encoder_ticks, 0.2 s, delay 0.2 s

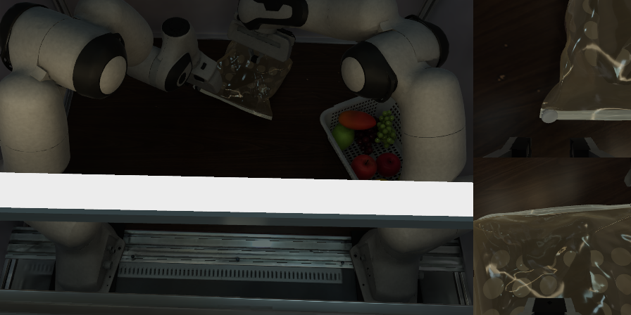R joints 23 43 7 -86 13 116 -86, 563 -36 125, -32 16 -93, 45 89 0, 0. L joints -30 22 3 -133 -3 163 44, 485 154 88, 12 -6 -99, -41 -91 1, 27. Camera -298 19 1150, 45 -1 -89, 3 -100 2
2309,2532,2133,1069,2200,3366,1065,0,1704,2297,2080,530,2014,3903,2553,27

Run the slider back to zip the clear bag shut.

2313,2536,2131,1071,2195,3370,1069,0,1699,2346,2086,546,2018,3937,2538,28
